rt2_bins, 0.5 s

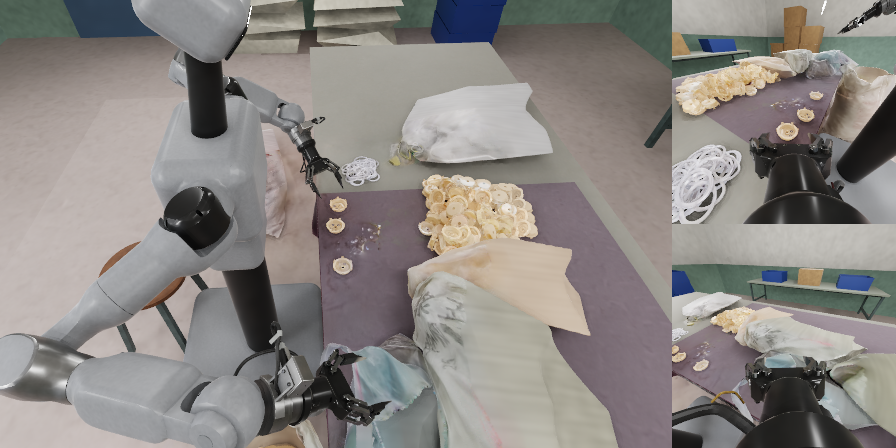R 306 -444 254, 76 33 -56, 40 -92 2, 88. L 265 285 44, 43 -73 -54, -86 -52 1, 88. Camera 216 -725 991, 4 67 -74, 100 -6 0

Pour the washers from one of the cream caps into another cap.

0 128 128 128 128 128 128 0 138 115 114 127 128 126 25
